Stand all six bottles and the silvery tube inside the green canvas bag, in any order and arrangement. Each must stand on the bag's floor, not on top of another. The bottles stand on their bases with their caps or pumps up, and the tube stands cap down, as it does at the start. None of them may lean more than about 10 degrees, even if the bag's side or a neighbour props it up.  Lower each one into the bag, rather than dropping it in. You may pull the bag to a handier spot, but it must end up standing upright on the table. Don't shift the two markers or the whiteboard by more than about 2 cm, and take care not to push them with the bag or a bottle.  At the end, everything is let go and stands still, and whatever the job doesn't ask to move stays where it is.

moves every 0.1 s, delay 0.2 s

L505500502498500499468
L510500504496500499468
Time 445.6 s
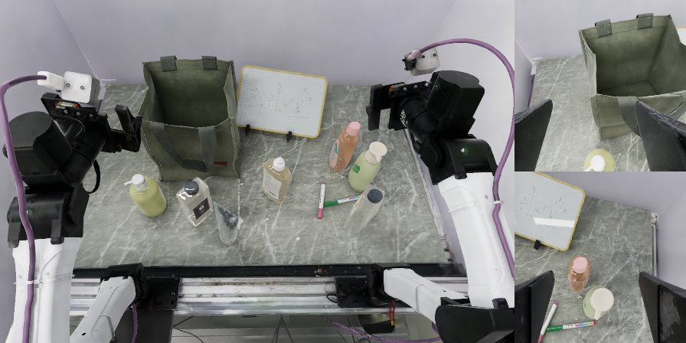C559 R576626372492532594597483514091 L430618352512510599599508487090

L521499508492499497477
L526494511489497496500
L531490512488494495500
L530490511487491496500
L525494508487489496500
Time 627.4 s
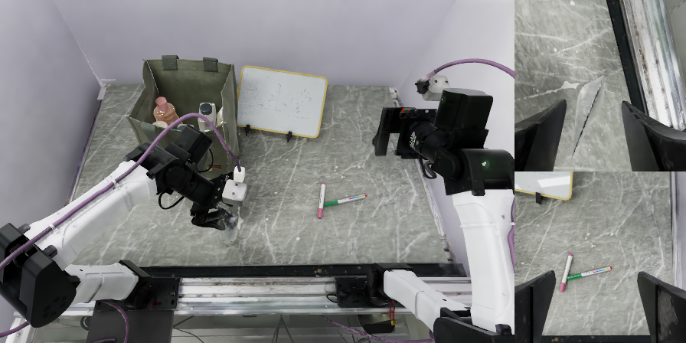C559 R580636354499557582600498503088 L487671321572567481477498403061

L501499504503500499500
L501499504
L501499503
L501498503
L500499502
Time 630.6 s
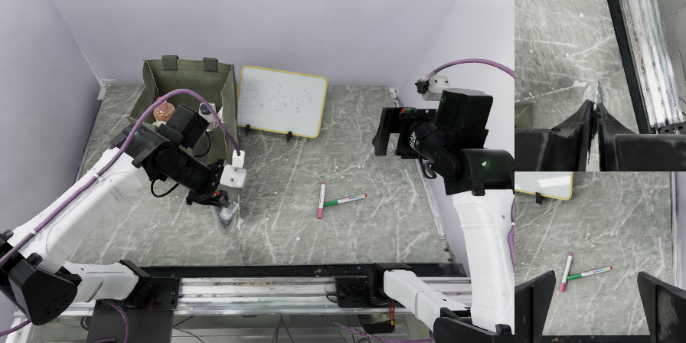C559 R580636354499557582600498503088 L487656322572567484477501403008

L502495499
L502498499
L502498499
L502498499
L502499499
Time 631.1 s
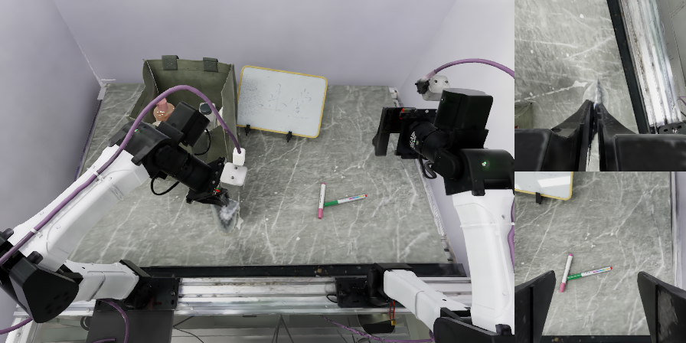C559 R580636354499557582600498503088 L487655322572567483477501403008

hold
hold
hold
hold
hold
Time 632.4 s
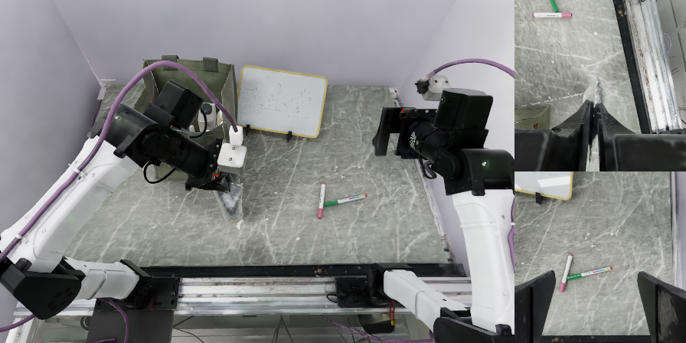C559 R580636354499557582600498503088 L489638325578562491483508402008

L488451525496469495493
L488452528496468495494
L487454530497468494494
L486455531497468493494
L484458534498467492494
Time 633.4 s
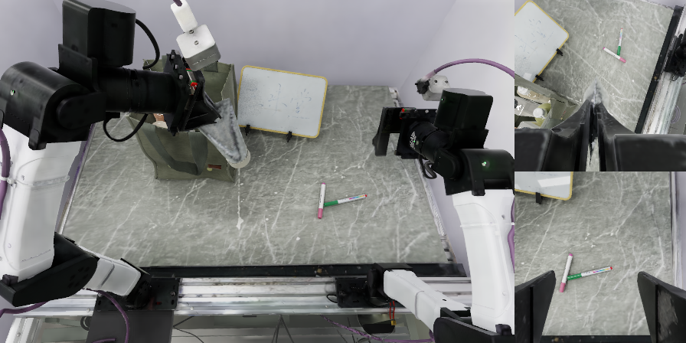C559 R580636354499557582600498503088 L484598338582542540542504409008

L477480543503473493494
L475482546504473494494
L473485549505473495494
L473485548505475496494
L470489550505474497494
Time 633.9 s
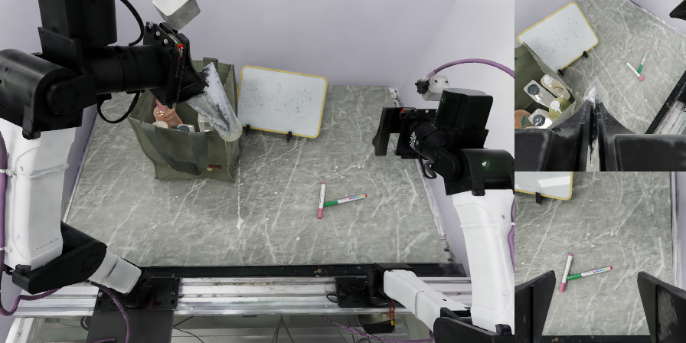C559 R580636354499557582600498503088 L477592349571538560565499424008

L468493551505474498494
L466496549505474498494
L465501550504474499494
L465507552502475500494
L465512554501475500494
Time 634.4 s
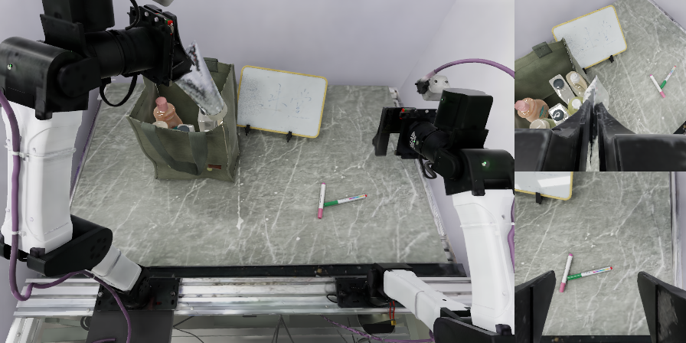C559 R580636354499557582600498503088 L469593362556537574580498440007

L472508544502479500494
L472511542502480500494
L470510541503480501494
L466514546502478501494
L470510539503480501494
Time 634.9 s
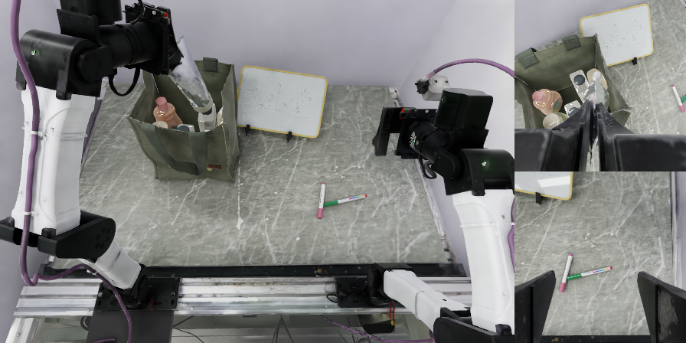C559 R580636354499557582600498503088 L462599374542542581589497455007

L473515539502481501494
L475518537502483501494
L474517537502483501494
L474515535502484501494
L478514530502486501494
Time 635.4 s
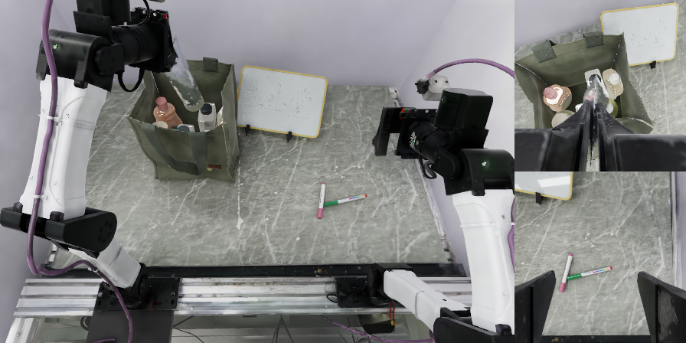C559 R580636354499557582600498503088 L456607383530546583594497467007

L482512525503488501494
L484510521503489501494
L485507520504490501494
L485503518504490501494
L485504518504491501494
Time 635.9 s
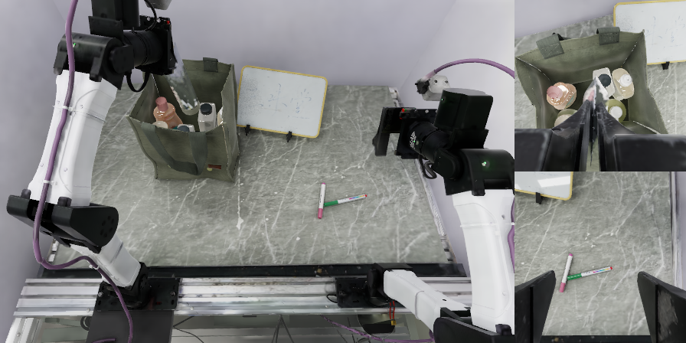C559 R580636354499557582600498503088 L454615388525551582596497473007

L485504517504491501494
L485506517503491501494
L485506517503491502494
L486502516504491501494
L485501515504491501494
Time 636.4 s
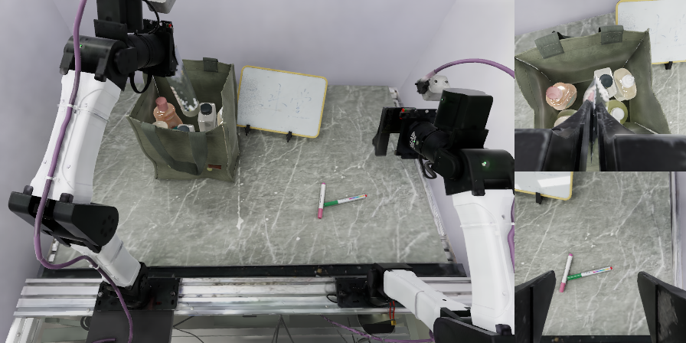C559 R580636354499557582600498503088 L454618390524552582596497473007

L485499514504491501494
L485498513504491501494
L485498513504491501494
L485498513505491501494
L487498512504492501494
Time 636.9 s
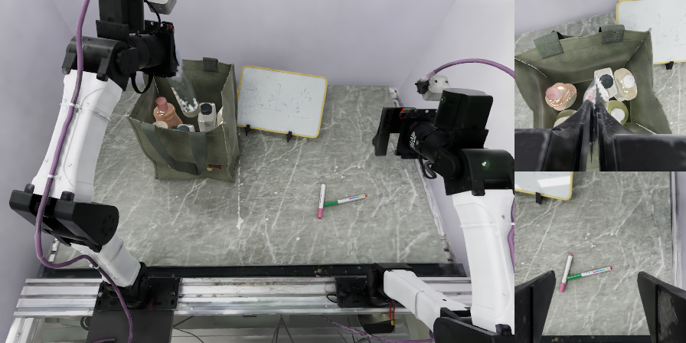C559 R580636354499557582600498503088 L454619391524552582596497474007

L491498508503494501494
L495494504503497501494
L498495502
L500497500
L501498499
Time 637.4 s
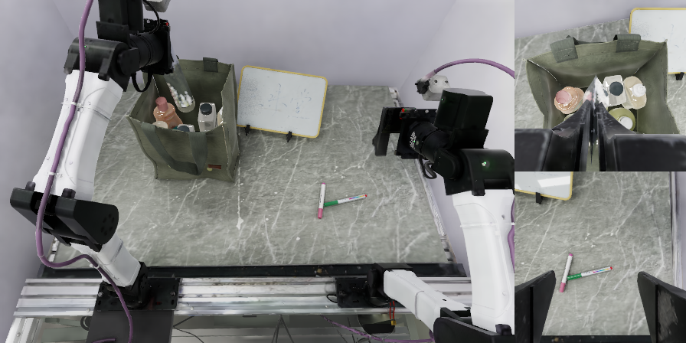C559 R580636354499557582600498503088 L450619394517550585598499481007

L501499498
L501500498
L501500498
L501499498
L501500498
L501500498
L501500498
L501500498
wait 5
L500507501499500500494
L500514504498500501494
L500523507496500501494
L500524509497500501494
L500524511498500501494
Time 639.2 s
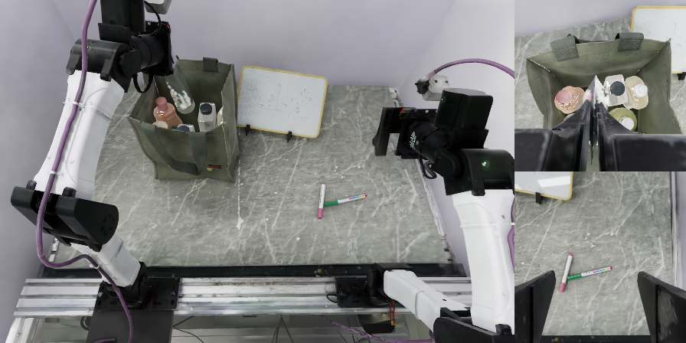C559 R580636354499557582600498503088 L450622394516551584598499481007

L500526513498499501494
L500526513498499501494
L500525515499499501494
L501528515498500501494
L501531516498500501494
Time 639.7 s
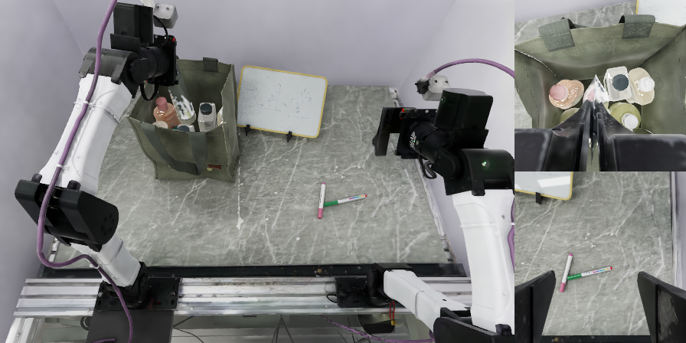C559 R580636354499557582600498503088 L450631395516556581598499481007

L501534516497500501494
L500536516497499501494
L500536516497499501494
L500536515497499501494
L500534515
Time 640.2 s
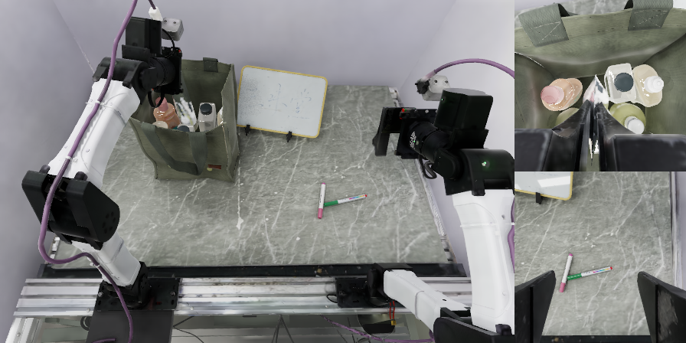C559 R580636354499557582600498503088 L451642398515560578598499481007

L500534515498500501494
L499534514498499501494
L499534514498499501494
L499534513498499501494
L499531512
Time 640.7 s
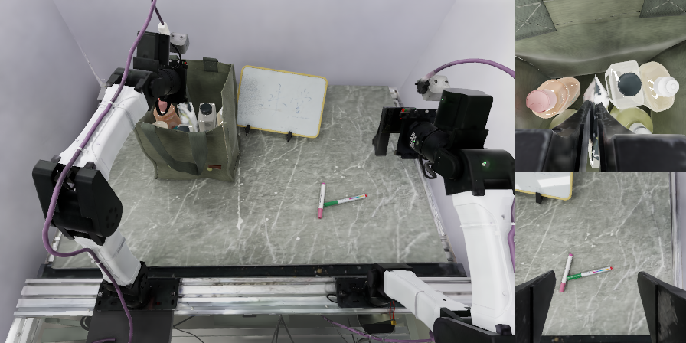C559 R580636354499557582600498503088 L451653400515564576598499481007

L499527511499499501494
L498520509
L498517509
L498516508
L498518507
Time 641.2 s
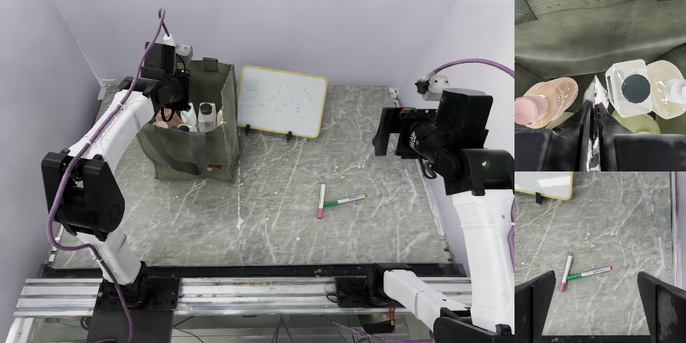C559 R580636354499557582600498503088 L452661402515565574598499481007

L497520507
L497521507498499501494
L497520507
L497517506
L497515505
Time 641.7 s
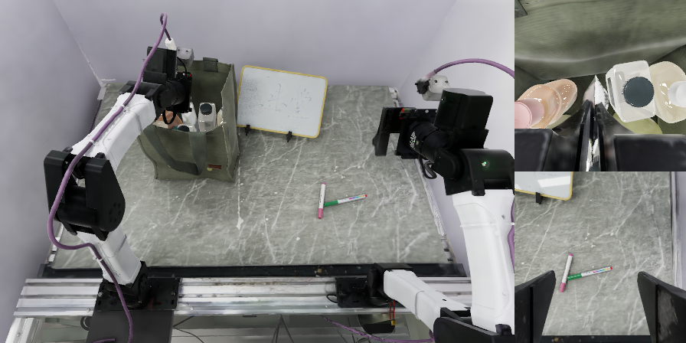C559 R580636354499557582600498503088 L452664402515565574598499481007

L497512505
L497511505
L497511504
L497512504
L497511503
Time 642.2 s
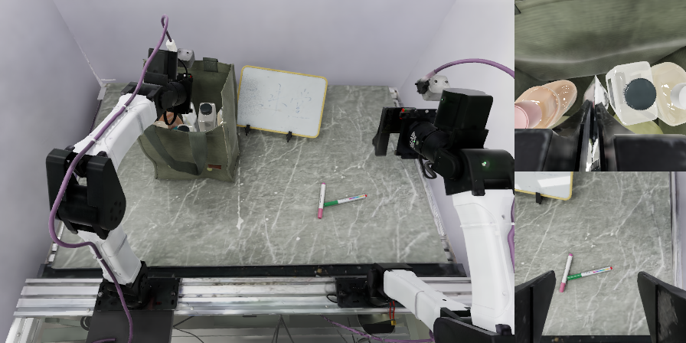C559 R580636354499557582600498503088 L452665403515565574598499481007

L497508502
L498502501
L499498501
L499497501
L500498500
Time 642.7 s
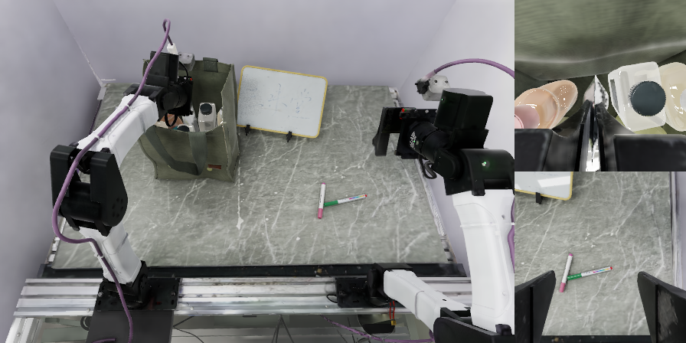C559 R580636354499557582600498503088 L451669404514567573598500482007

L500498500
L500498500
L500498500
L500498500
hold
L500498500
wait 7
L500502500
L500504500
L500504500500500500520
L500504500500500500520
L500505499500500500517
L500506498
L500506498
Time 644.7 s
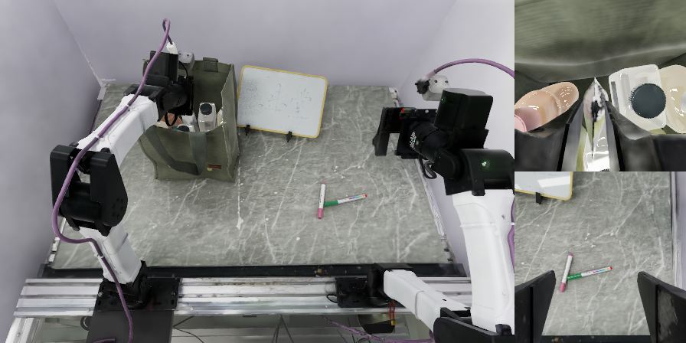C559 R580636354499557582600498503088 L451668404514566574598500482025

L499506497
L500503498
L500502498
hold
L500492499
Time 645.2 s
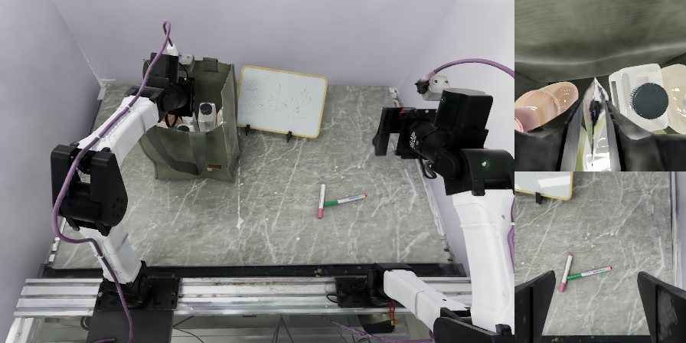C559 R580636354499557582600498503088 L451670404514566574598500482026

L499485498
L500475498
L499465498
L500454500
L500453498
L504453494
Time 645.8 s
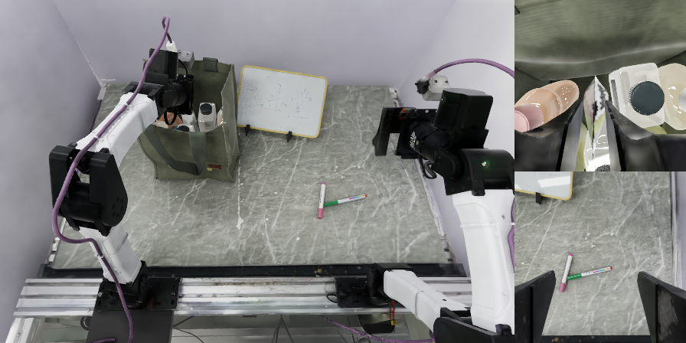C559 R580636354499557582600498503088 L451666404513566574598500482026

L509454490497500501500
L512455483495501501500
L515460478494501501500
L513471465490503502537
L508477456487503502537
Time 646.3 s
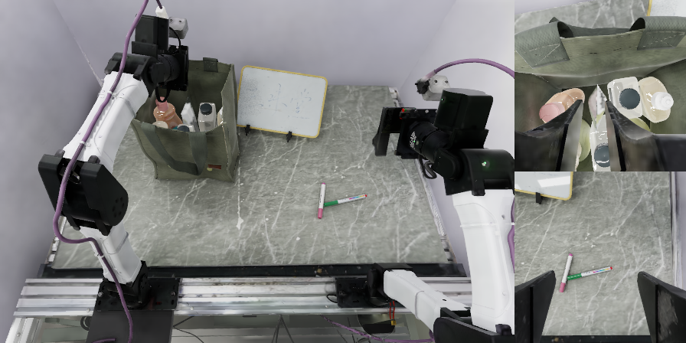C559 R580636354499557582600498503088 L452643404513561578598501482026

L501478446485503502533
L497473439486503502509
L499483451488503502506
L502492464491503501500
L505499476493503500500
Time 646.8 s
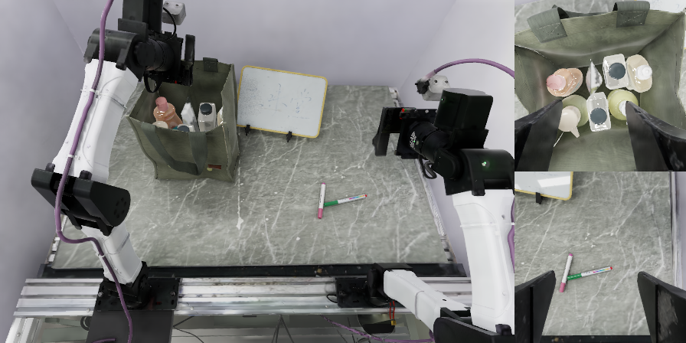C559 R580636354499557582600498503088 L452629392514566573598502480069

L505500484495502500500
L506498488497502499500
L507496490
L506495493
L504495495
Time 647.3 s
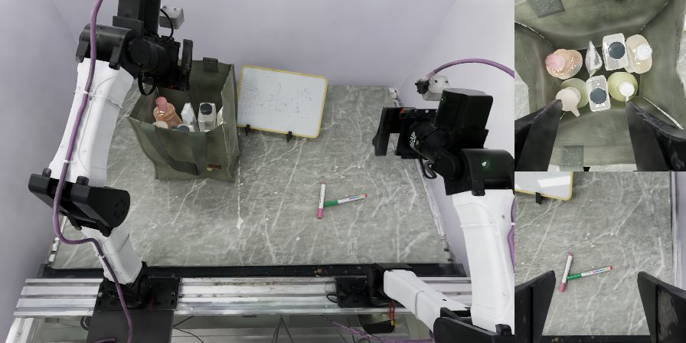C559 R580636354499557582600498503088 L452629386513572568598502479070

L502496498
L501498499
hold
hold
hold
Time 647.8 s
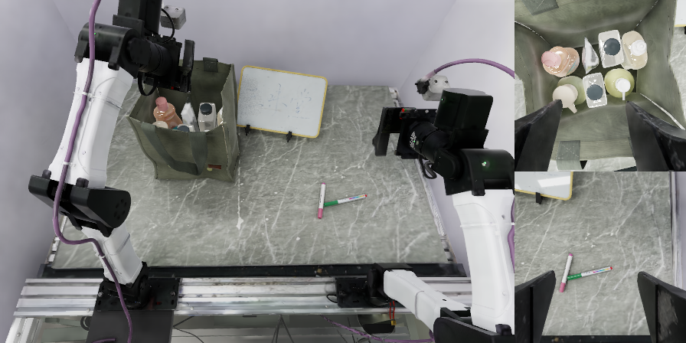C559 R580636354499557582600498503088 L453628384515572568597501477070

hold
hold
hold
hold
hold
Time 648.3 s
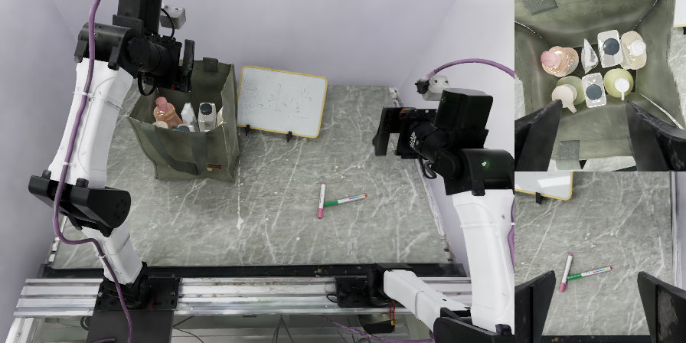C559 R580636354499557582600498503088 L453628384515572568597501477070

hold
hold
hold
hold
hold
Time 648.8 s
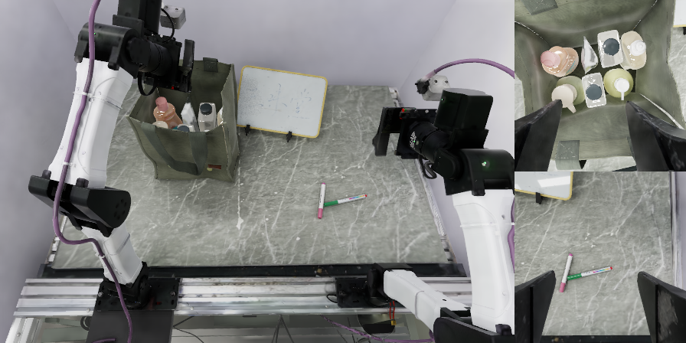C559 R580636354499557582600498503088 L453628384515572568597501477070

hold
hold
hold
hold
hold
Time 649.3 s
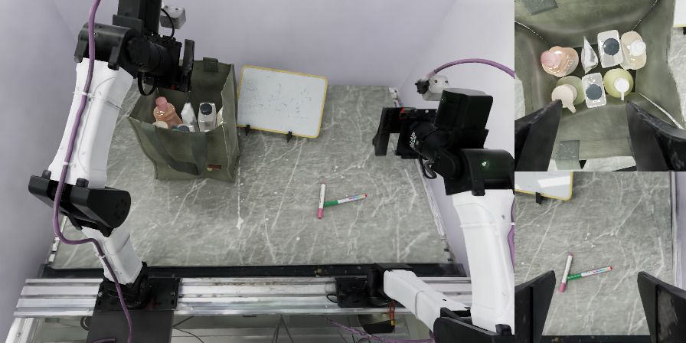C559 R580636354499557582600498503088 L453628384515572568597501477070

done
